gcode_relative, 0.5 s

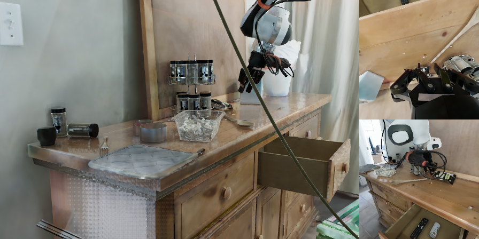R 665 -248 398, 37 9 -92, -4 100 8, 47. Camera -231 906 547, 74 -65 -19, -66 -75 0

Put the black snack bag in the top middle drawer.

G91 G1 X111.3 Y-6.6 Z-12.9 A-2.0 B-19.4 C8.7 S59.6
